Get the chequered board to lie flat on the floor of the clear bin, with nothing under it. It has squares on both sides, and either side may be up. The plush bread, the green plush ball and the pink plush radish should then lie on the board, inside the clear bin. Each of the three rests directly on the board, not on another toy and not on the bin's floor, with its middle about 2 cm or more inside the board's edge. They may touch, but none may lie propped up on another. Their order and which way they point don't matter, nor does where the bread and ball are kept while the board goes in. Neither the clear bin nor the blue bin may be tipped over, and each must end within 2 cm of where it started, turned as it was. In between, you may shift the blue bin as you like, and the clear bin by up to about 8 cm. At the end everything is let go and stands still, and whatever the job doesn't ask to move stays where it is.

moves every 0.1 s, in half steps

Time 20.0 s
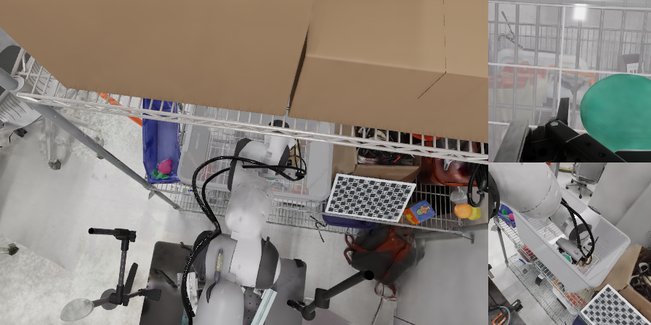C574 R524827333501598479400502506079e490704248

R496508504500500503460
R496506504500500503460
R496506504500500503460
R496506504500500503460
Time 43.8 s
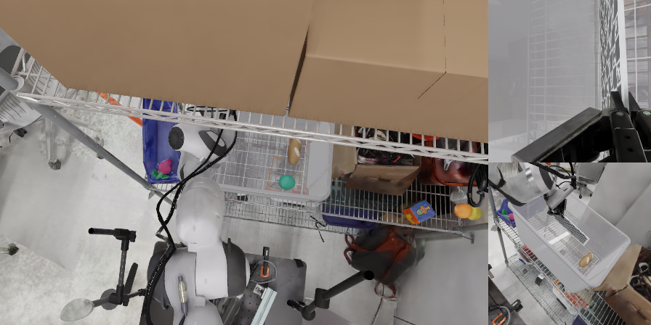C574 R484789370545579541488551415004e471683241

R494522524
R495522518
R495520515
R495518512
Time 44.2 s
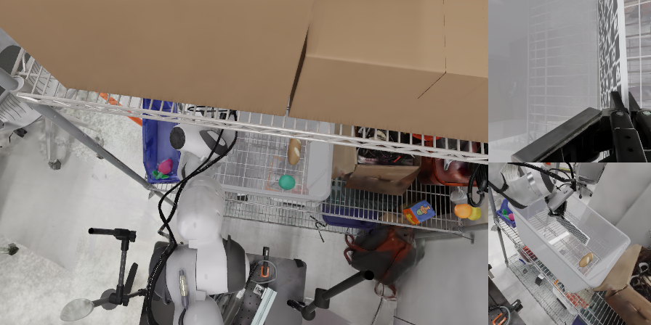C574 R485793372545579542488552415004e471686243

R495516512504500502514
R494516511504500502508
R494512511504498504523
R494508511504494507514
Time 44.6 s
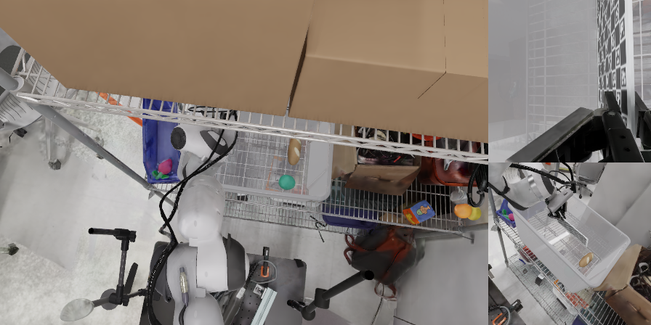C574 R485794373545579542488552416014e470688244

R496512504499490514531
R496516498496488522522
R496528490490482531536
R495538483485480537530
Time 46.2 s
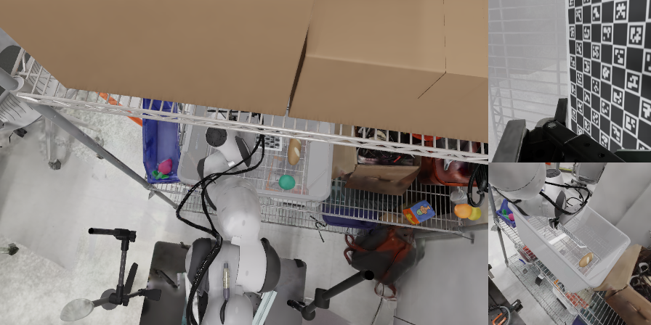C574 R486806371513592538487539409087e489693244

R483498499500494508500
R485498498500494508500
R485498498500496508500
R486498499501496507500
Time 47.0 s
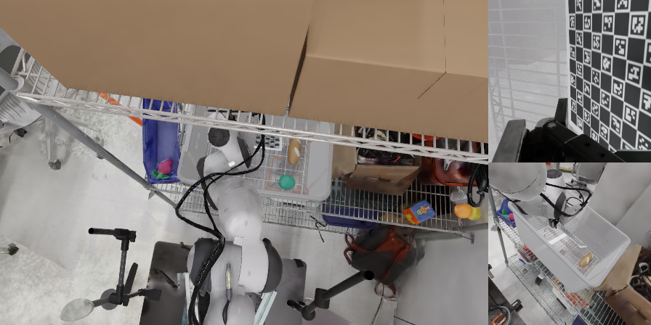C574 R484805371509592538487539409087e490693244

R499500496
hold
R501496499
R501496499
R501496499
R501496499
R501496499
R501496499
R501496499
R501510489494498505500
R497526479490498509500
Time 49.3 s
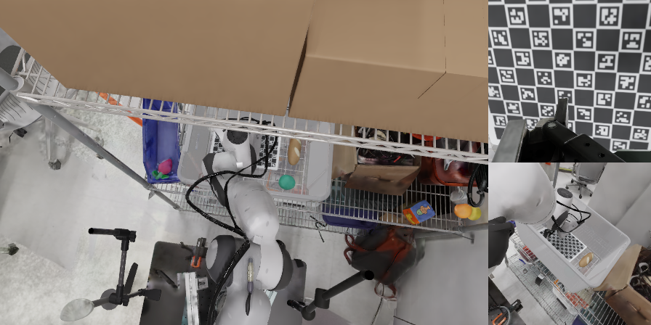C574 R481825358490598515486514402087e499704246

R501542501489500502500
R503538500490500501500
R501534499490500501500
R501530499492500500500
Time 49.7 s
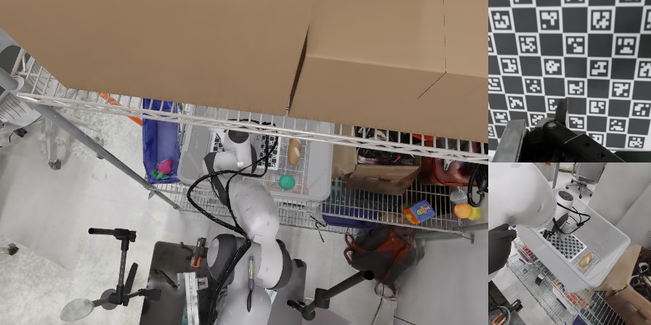C574 R481829357489599512486510402087e499707246

R501524499492500500500
R500522497492500500500
R500520494492500500500
R500518492490500501500
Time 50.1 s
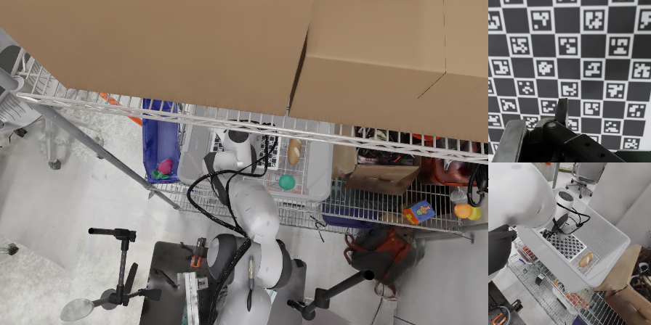C574 R480829355489599510486508401087e499707246

R502518493492500500500
R503516497492500500500
R504516499494500500500
R504514502
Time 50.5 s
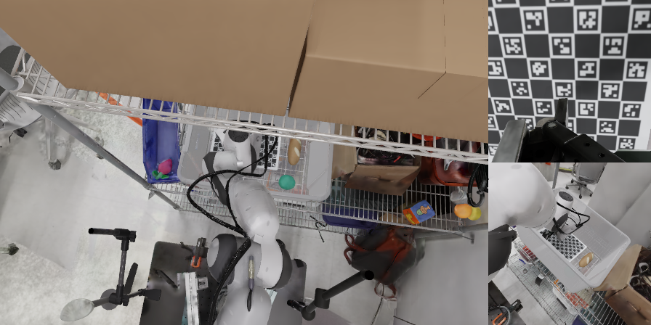C574 R480830355488599509486507401087e499707246

R504514502
R504514502
R504514504
R503512506
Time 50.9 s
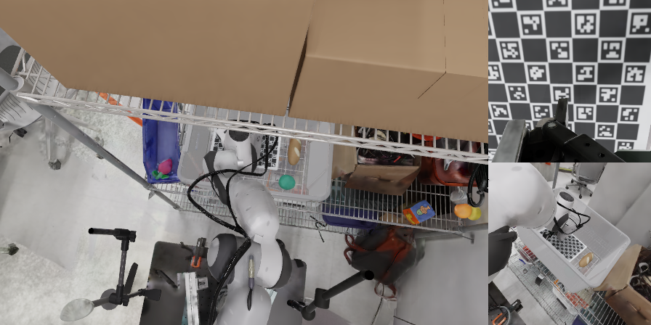C574 R481830354488599507486505401087e499708247

R500510506
R498506504
hold
hold
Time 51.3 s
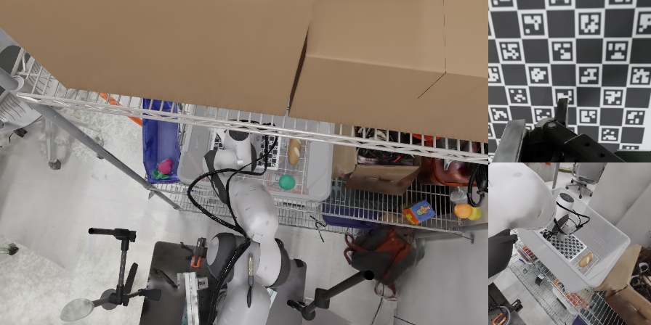C574 R480832355488599507486505401087e498710247

R501496499
R503496497
R503498497
R502498496
R502498496
R502498496
R502498496
R502498496
R506470495
R512442492499502499500
R525420486496510498500
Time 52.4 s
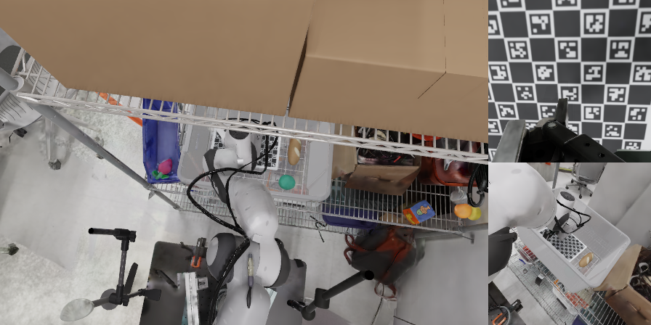C574 R481829356489599507485505401087e498708247

R535408476493520498500
R549414464489532497500
R558426456488542495500
R564446451485550492500
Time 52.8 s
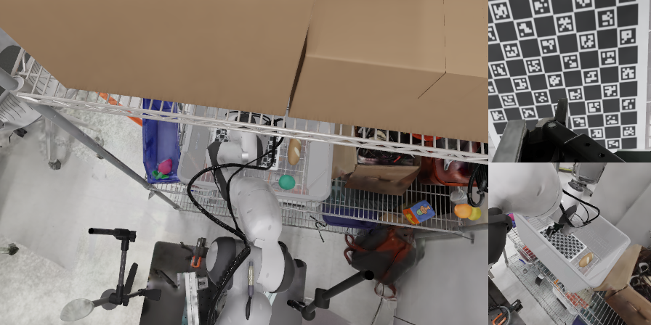C574 R488817354490599504472501404087e499700244

R566462451485554492500
R566474451484556491500
R566482454485556492500
R566486454486556491500
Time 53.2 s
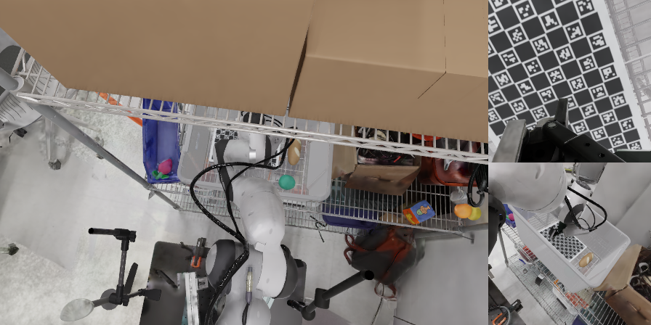C574 R497813350494600499452496412087e500696242

R566488457486558491500
R566490457485558489500
R565490458485558489500
R564492461486558488500
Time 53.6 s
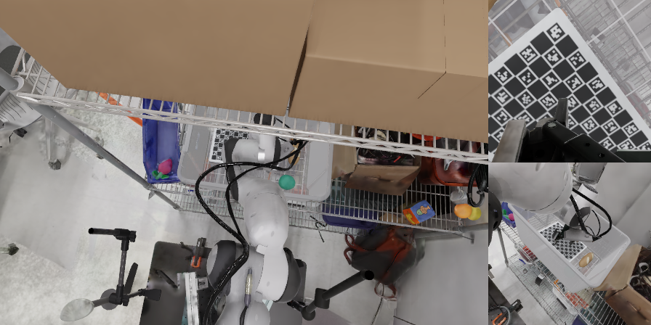C574 R509812344496600493428492431087e501694241

R563492465486558488500
R564494467486558488500
R563494468486556488500
R562496471489556488500
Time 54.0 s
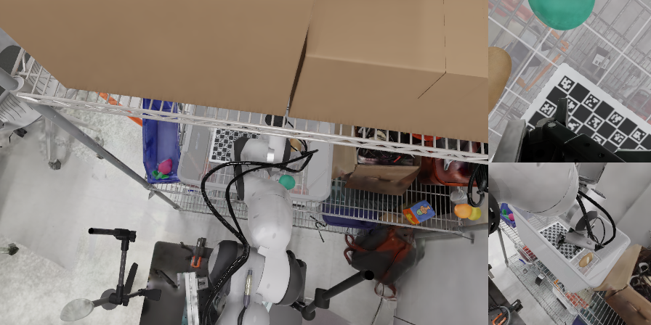C574 R519811338498599486412491453087e502693241

R562496471488558487500
R562498471488558487500
R562498471488558487500
R542500481492542488500
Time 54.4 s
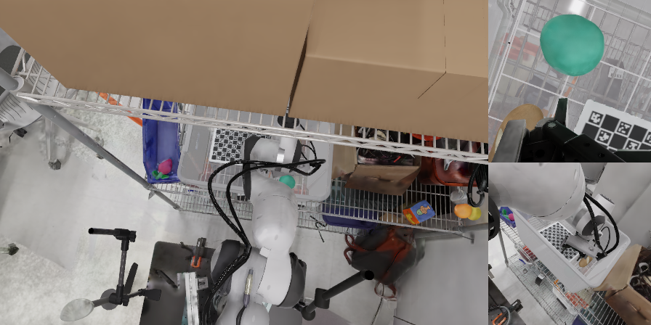C574 R527811333498598482403493476087e503693240

R538502485493538490500
R533504486492536491500
R535504485492536491500
R527506492495528491500
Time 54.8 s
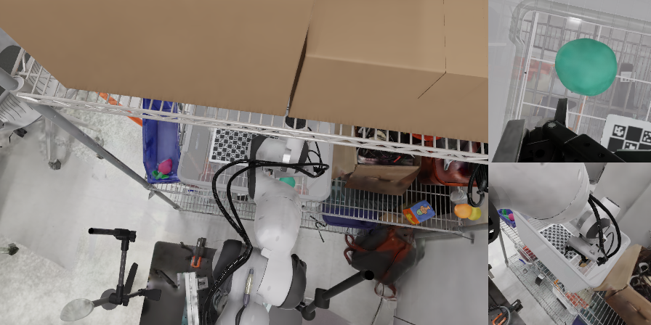C574 R533810330498598479400496494087e503694240

R524510494495526491500
R520510495496524493500
R520512495495522494500
R520512495495522494500
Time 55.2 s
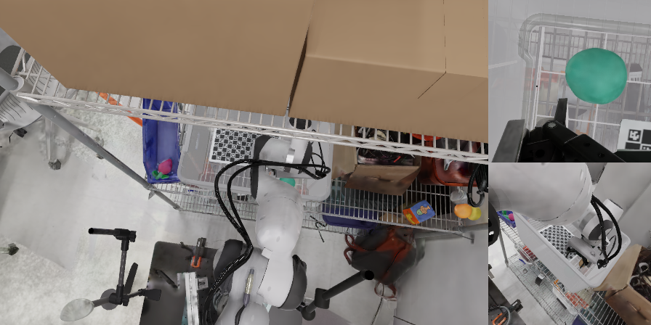C574 R536809328497597477400498503087e504694240

R520512495496522493500
R521514497496522493500
R519514497496518493500
R513512499497514494500
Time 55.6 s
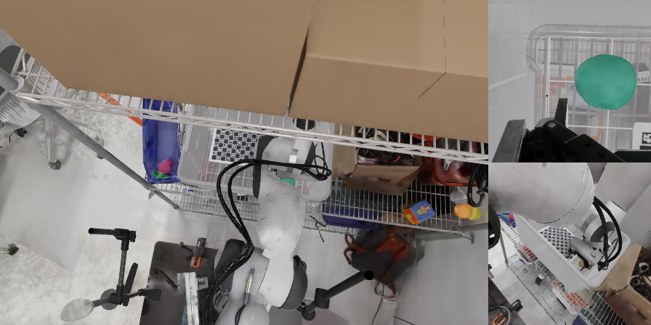C574 R539810327497597476400500510087e504694240

R508512503499510496500
R504512504497508497500
R504512504497508497500
R505512506499508496500
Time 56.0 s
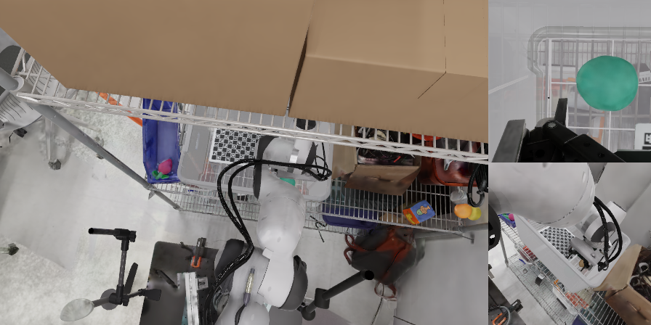C574 R539809326497597476401500511087e504694240

R505514506499508496500
R504514504499506496500
R504510504
R503504503
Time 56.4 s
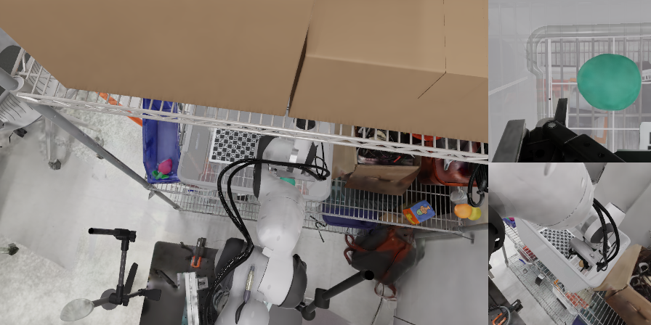C574 R539811327497597475401501514087e504696241

hold
R503496500
R503496497
R502498496
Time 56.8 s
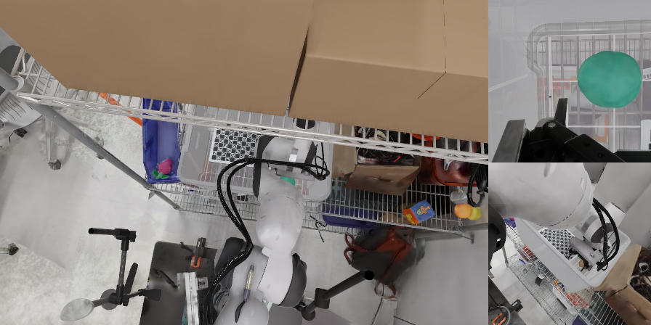C574 R539811328498597475401501515087e504697241

R502500496
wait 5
R499526490
R499548484
R498554486
R501560489
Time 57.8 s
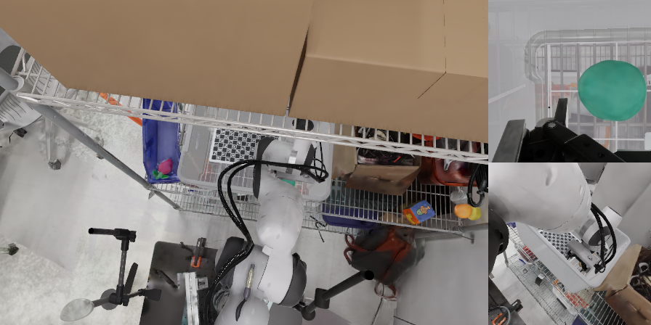C574 R539816325498596473401501514087e504698241

R502554493
R502548496
R501540499
R501528501
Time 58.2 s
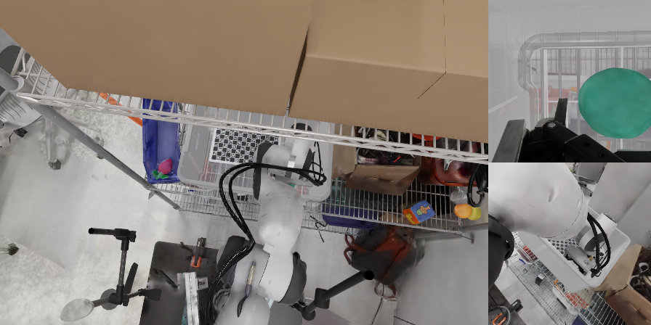C574 R539822323497596473401501514087e505701242

R501524501
R501522501
R501522501
R501524501
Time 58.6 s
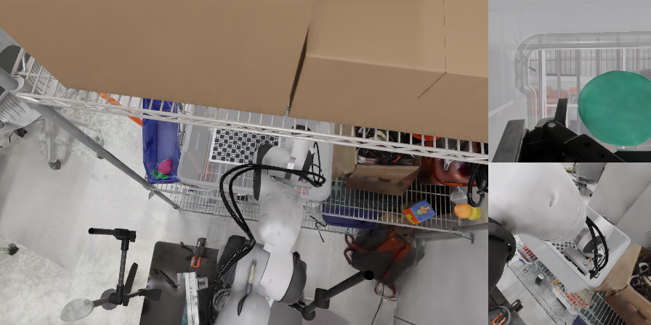C574 R539825323497596473401501514087e505702242

R501526501
R501524501
R501518501504500499460
R503512503504500499460
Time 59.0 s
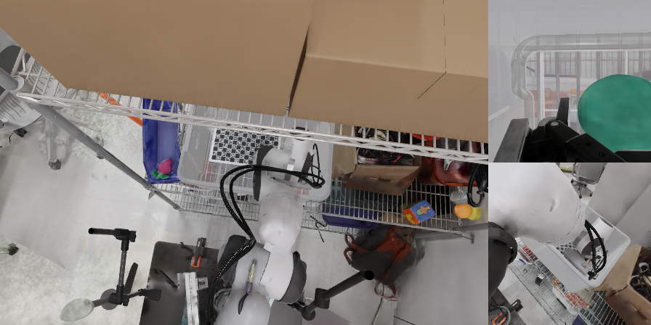C574 R539827322497596473401501514079e505703242

R501508504504500499460
R503506506506500497460
R503506506506500497460
R501506504504500499460
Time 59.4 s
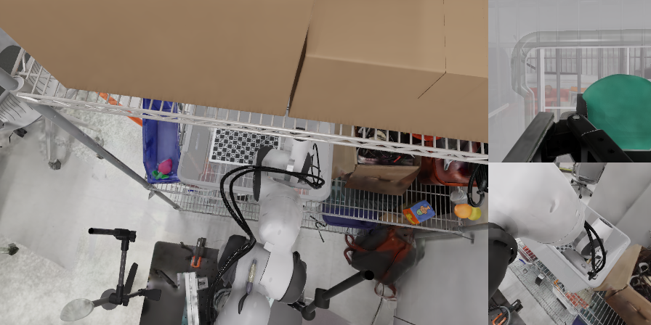C574 R539828323498597474401502514059e505703242

R500502500503500500460
R500502500503500500460
hold
hold
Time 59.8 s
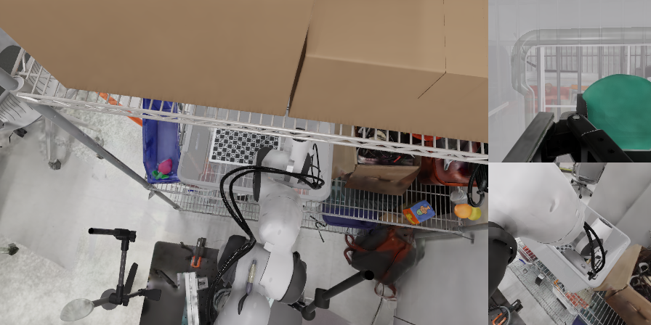C574 R539828323498597475401502514059e505702242

hold
hold
hold
hold
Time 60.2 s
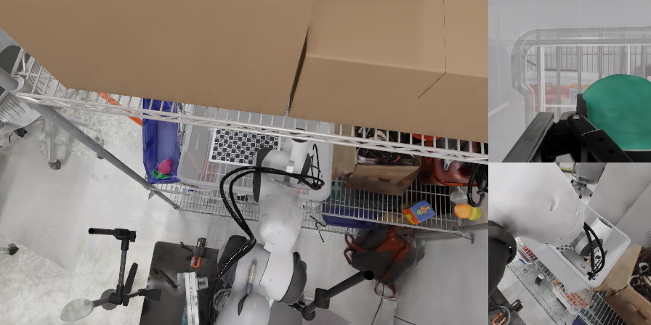C574 R539828323498597476401502514059e505702242

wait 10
R499484499
R497464500
R488450508500498500490
R479436516500496500490
R460424533501490501490
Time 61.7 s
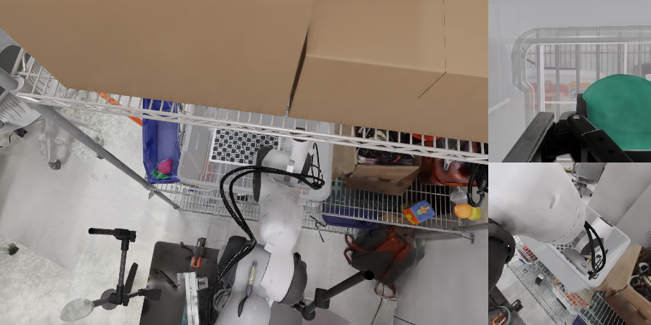C574 R538825324498597477401501513059e505700242

R444418548503486500490
R432424559503482500490
R426432564504478499490
R431442564504478499490
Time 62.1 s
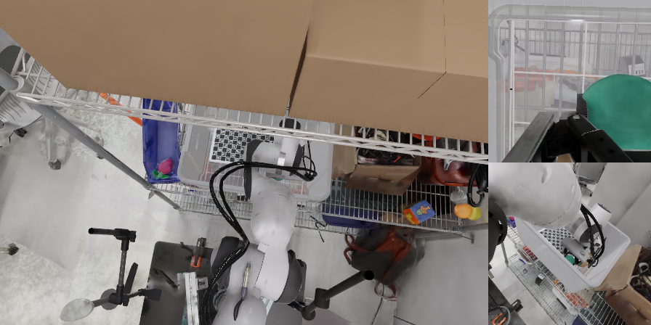C574 R528818332499598480400500507059e501698242

R434454567504478499490
R437462570504476499490
R435468574506476497490
R433480578507476499490
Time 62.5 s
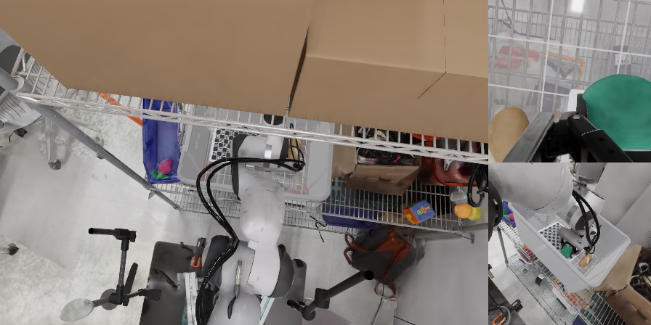C574 R518814340501599483400500499059e497698244

R430492581507476499490
R441498575507478499490
R445510573507478499490
R452516570507480499490
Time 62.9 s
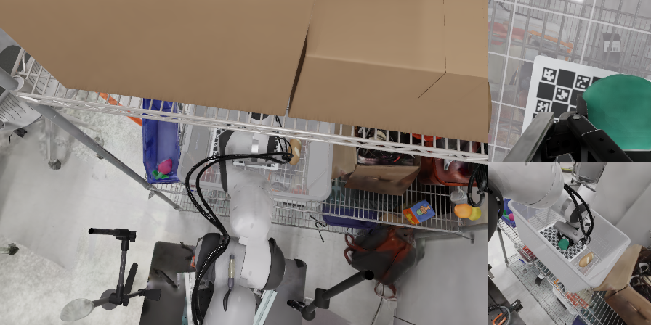C574 R508816347502599486400501490059e492702247

R464512559504484499490
R473518554504486499490
R480518547504486499490
R487512539504488499490
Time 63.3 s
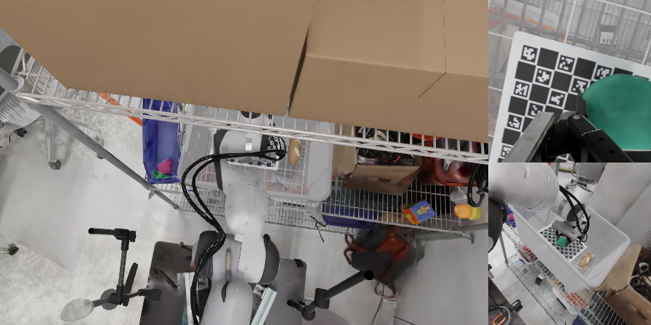C574 R504820351503599488401501486059e490708249

R491512532501490499490
R494510529501492499490
R496508528501492499490
R496506525501492499490
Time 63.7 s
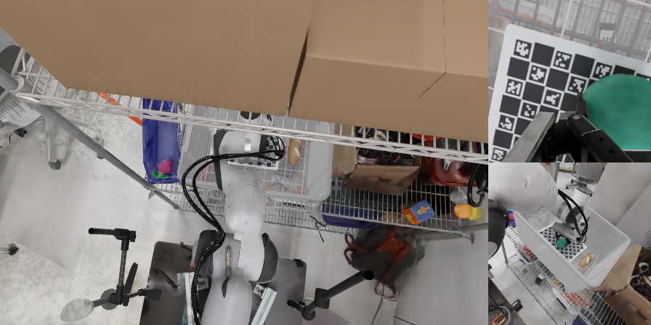C574 R503824352503599488401501485059e490712250

R497504524501492499490
R497504524503494497490
R497504524503494497490
R497500524503494497490
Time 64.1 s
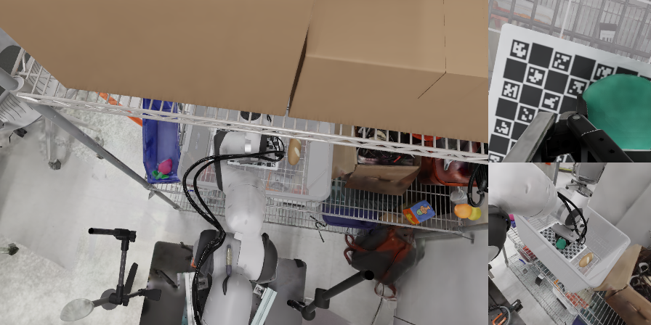C574 R503827352502599488401500485059e490714250

R497498524503494497527
R497494524503494497527
R496494522503494497527
R496494522503494497520
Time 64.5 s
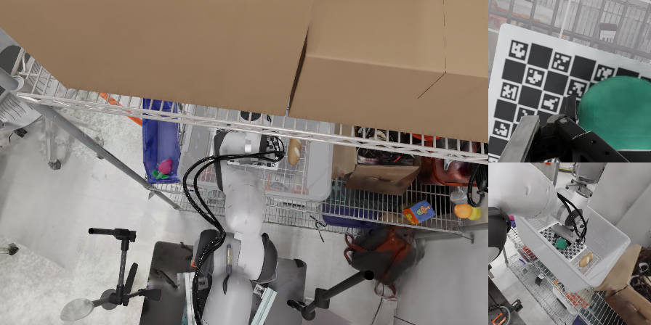C574 R503827352502599488401500485079e489715250

R496490525503494497511
R497488524503494497500
R503486519503494497500
R505488509
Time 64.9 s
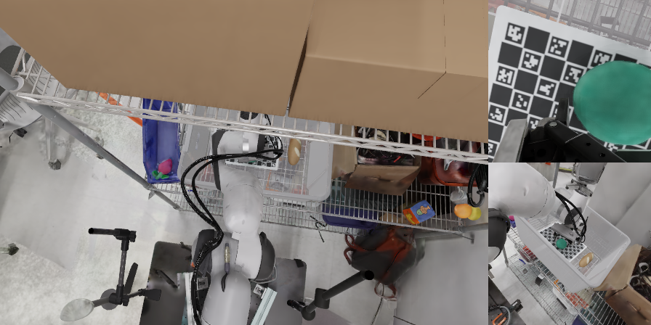C574 R502827356503599490402502482086e488717251

R507492502
R506496497
R502498496
R499500496
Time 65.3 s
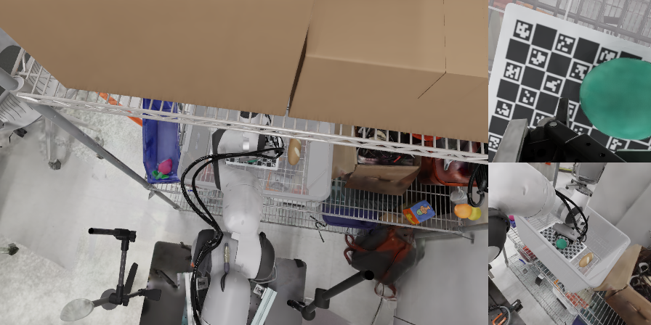C574 R503826356504599490402502482086e488717251

R497500497
R497500497
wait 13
R497464503
R495430507
R500416508
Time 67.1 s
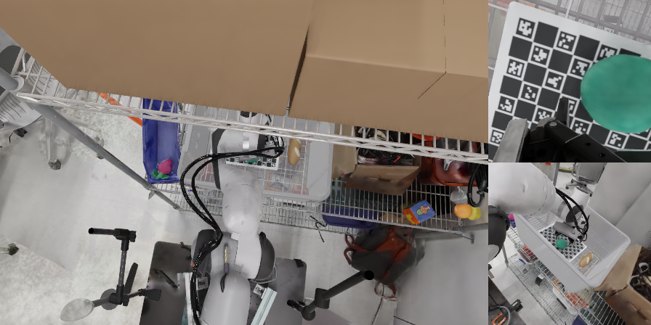C574 R503823357504599490402503482086e488716251

R504412504500504500500
R520426501503506500500
R534442499504510499500
R560460495507514499500
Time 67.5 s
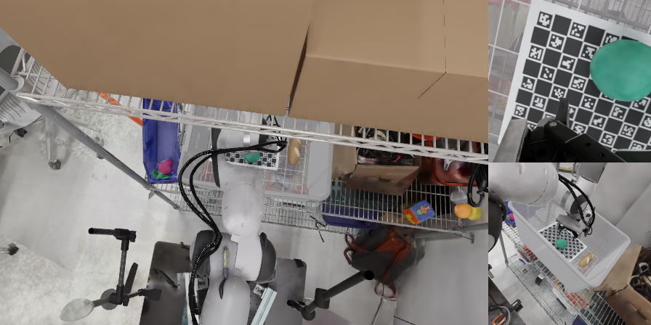C574 R505811359506600492402504483086e489710250

R582472496510520496500
R572484497510518496500
R577494499513520496500
R576500501516520497500
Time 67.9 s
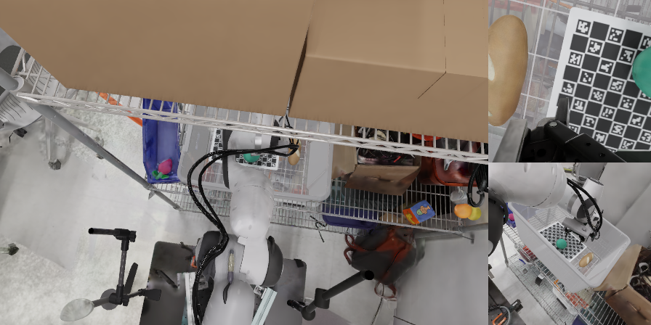C574 R517809359508600496401507490086e493707248

R585502502519522494500
R568500501516518497500
R571502498516518497500
R571502498516518497500
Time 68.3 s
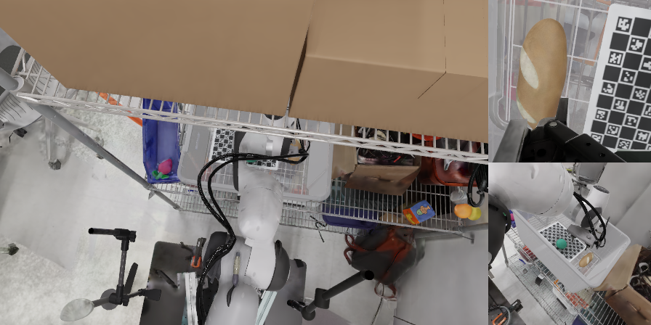C574 R529810359511599503401511497086e496705247

R569502500517520495500
R564502499516518497500
R541500498511514498500
R531500499510512499500
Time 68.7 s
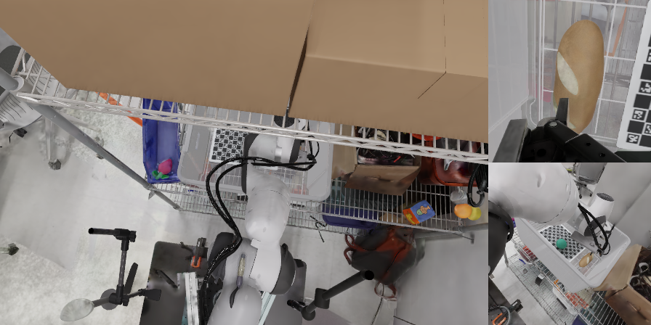C574 R539811358513599508401513504086e499705246

R527498500510510499500
R525498501510510499500
R525498501510510499500
R524498500508510500500
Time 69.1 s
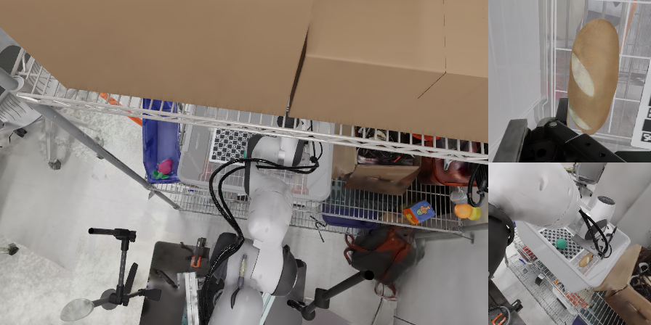C574 R542812358515598510401514507086e500705245

R521496500508508500500
R520496501507508499500
R520496501507508499500
R514496501506508500500
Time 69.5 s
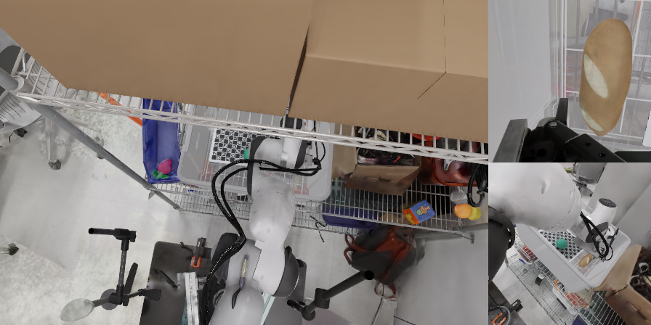C574 R546812358516598512402515510086e501705245

R510496502506506500500
R505496503506506500500
R503496503506504500500
R500496503504504502500
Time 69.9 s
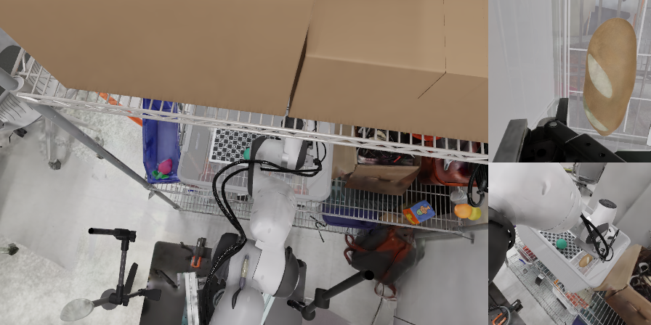C574 R546812358516598512402515510086e502704245

R500496503504504502500
R501496501
hold
hold
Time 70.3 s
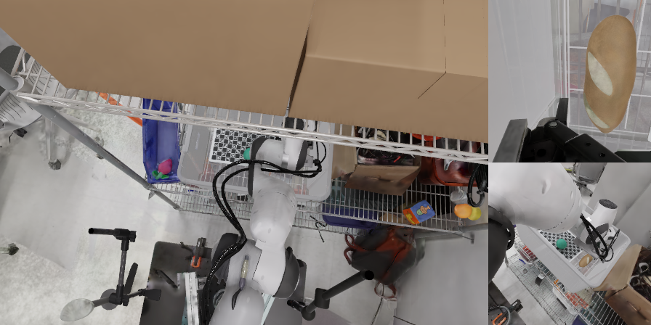C574 R546812358516598514402514512086e502704244

hold
hold
hold
hold
R507528505501506501500
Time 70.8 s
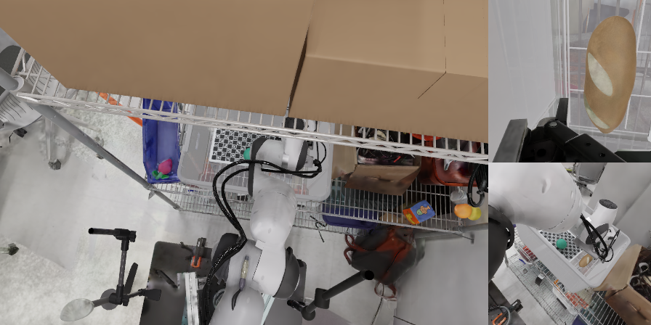C574 R546812358516598514402514513086e502704244

R512548508501510501500
R515554511503510500500
R516562518503506500500
R516560524
